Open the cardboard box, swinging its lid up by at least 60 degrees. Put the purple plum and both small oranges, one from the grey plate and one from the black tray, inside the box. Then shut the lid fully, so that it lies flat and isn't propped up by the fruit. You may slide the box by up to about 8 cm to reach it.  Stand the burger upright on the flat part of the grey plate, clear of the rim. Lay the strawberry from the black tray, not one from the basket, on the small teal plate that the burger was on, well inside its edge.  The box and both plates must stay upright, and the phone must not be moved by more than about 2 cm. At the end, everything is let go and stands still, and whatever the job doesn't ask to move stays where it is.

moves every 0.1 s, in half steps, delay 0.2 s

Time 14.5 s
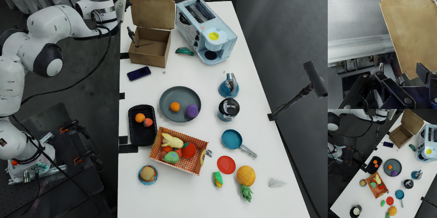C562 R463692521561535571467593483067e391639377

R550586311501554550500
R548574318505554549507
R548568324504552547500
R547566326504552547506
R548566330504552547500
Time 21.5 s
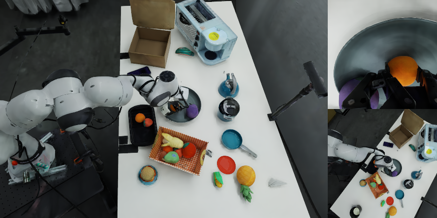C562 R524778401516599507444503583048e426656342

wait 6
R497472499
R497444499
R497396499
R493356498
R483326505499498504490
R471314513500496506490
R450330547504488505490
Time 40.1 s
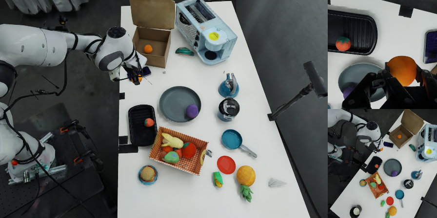C562 R470729422512599509461496592048e385613345

R513508676505432490490
R516512679505432490490
R517520681507432489490
R519526683507432487490
R519538683507432487490
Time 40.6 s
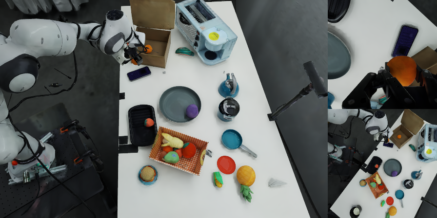C562 R468729454514598517428498570048e392622356

R520544684507434487490
R521552676507438489490
R522556665508442491490
R524548631506452492490
R525540601503462495490
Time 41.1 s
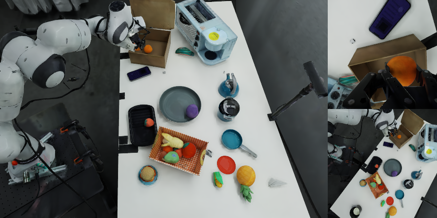C562 R467736485514595526407503538048e400638369

R525522561501474497490
R523508533500484500490
R519498515498490501490
R516494503496492501490
R510492499496492501490
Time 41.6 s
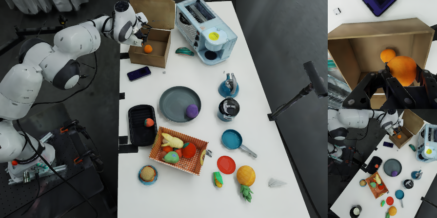C562 R469742498513594531403505525048e403652377

R506494498496492501490
R506498498499494503490
hold
hold
hold
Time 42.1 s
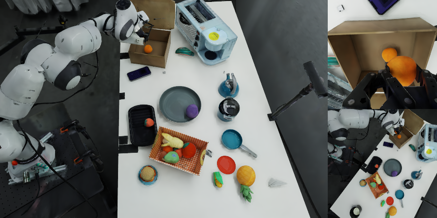C562 R470741498512595530403506522048e404654378

hold
hold
R496496499
R496496499
R496498499
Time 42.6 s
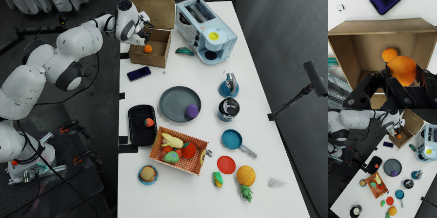C562 R470742498512595530402505521048e404655377

hold
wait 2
R502520499
R503540503
R507570508497502499490
R512592513
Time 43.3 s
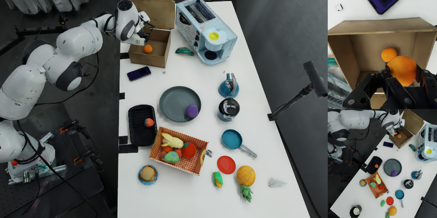C562 R470743498511595530402504521048e405656378

R516588518
R520592525
R524586530502500493490
R524580530502500493490
R523558528504500492490
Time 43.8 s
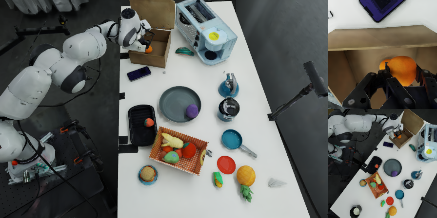C562 R469757497508596528402502522048e406663380

R523552526502502493490
R522544524502502493490
R519540521501500491490
R516538518500500494490
R513534515500500494490
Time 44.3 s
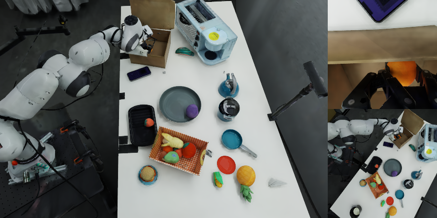C562 R471767500508596528403502522048e406674383

R512530513500500494490
R512528511498500494490
R511526509498500494490
R509526510
R509522508
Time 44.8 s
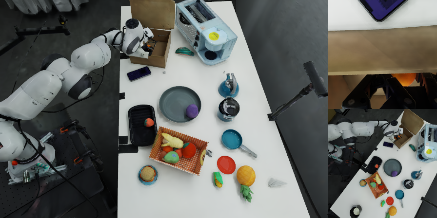C562 R472772501509595529402502522047e405681385

R506516506
R506512506
R506508505498502494519
R506506505498502494519
R505506503499502496519
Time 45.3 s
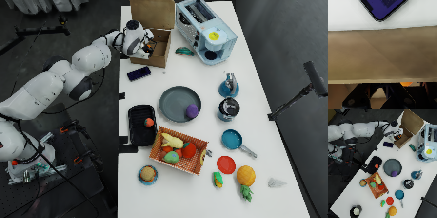C562 R473774502509595529403503522047e404685385

R503506503499502496512
R501506502
R500504500
hold
hold
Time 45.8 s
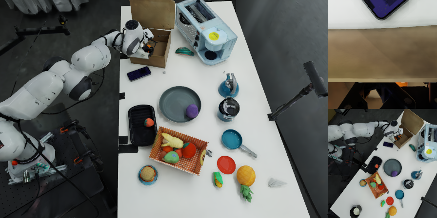C562 R473775502511595528402505521067e403686386

hold
hold
hold
hold
hold
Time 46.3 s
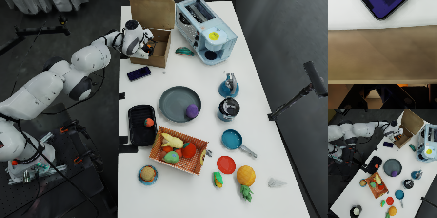C562 R473775502511595528403505523067e403686386

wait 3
R496472495
R495444489
R488398481
R482360468
R484338442496498501500
R485332419494496500500
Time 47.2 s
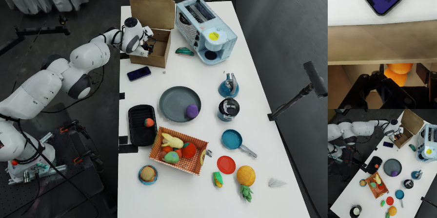C562 R474766503513595530403506524067e404677384

R508376378491494499505
R528420347488494495505
R547470326487490493507
R559500325489486491500
R566512327490484488507
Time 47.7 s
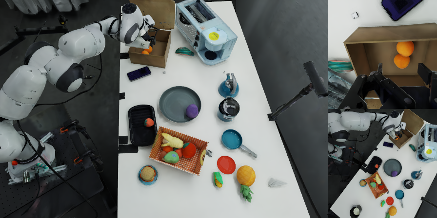C562 R480743489516595527403509524072e406654375

R568512334491484486500
R568506341491484484507
R568502347491484484500
R569498351490484482506
R569496353490484482500
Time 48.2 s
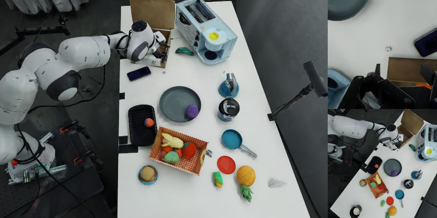C562 R498746458520595522404516521081e411643361

R572498354491482484505
R573498356491482484500
R575498357493482483500
R578498359493482483500
R577498363493482483500
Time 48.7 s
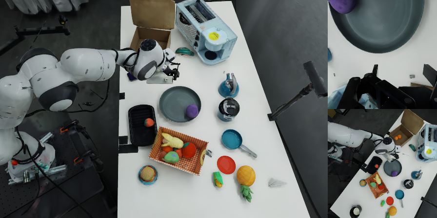C562 R515749429528595517405525516087e414640350

R579498364491482484500
R576498374491484484500
R575502385493484483500
R559504415493484485500
R548506439496484489500
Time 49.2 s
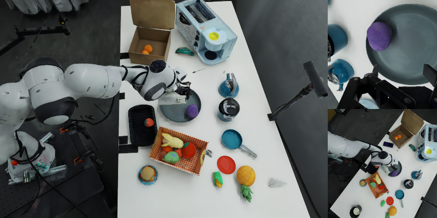C562 R533749397536593513407534510087e418640339

R528506477498486492500
R517502501500488494500
R512498517500488494500
R509496522500488494500
R508498520501488496500
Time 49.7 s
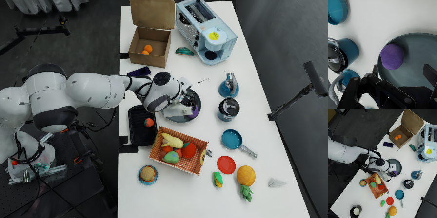C562 R538751387538592512407537508087e420640335

R508498520501490496500
R508500519501492496500
R508500512501494497500
R506500505
R504500501
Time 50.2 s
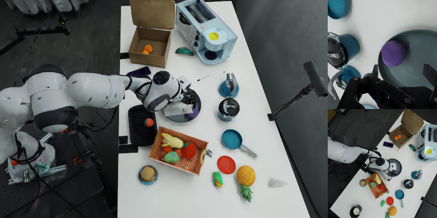C562 R538750389539591513408539504087e420641335

R503500497
hold
hold
hold
hold
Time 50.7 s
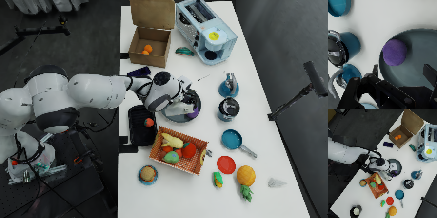C562 R539750390539591514408539503087e421642335

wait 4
R509524501
R520550504
R536584510
R553610515
R558610518
